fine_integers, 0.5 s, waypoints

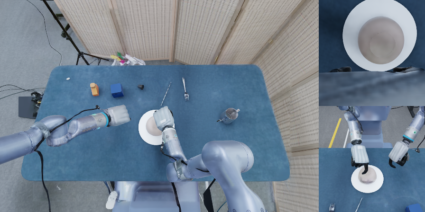R 443 -41 108, 0 1 -100, 87 49 0, 72, tips -19 87 123, -31 146 133, -29 79 78, -42 81 65, -57 77 56. L 426 191 135, -16 31 -94, 41 -84 -35, 70, tips 14 79 128, 30 139 145, 31 72 91, 42 74 73, 59 72 65. Camera 226 -25 849, 38 2 -93, 3 -100 -1
44318,-4121,10794,-15814,-27077,-59,7204,-1941,8674,12325,-3056,14640,13284,-2902,7869,7783,-4242,8142,6512,-5671,7675,5620,42551,19057,13519,-27171,-6298,1206,7043,1429,7894,12792,2974,13865,14472,3116,7196,9097,4200,7367,7265,5891,7223,6540

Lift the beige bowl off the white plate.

43906,-725,9459,-15362,-27380,56,6970,-1942,8672,12327,-3056,14642,13284,-2902,7869,7783,-4242,8142,6511,-5671,7675,5620,42558,19043,13527,-27171,-6297,1201,6870,1429,7883,12800,2973,13880,14472,3116,7196,9096,4200,7367,7265,5891,7223,6540
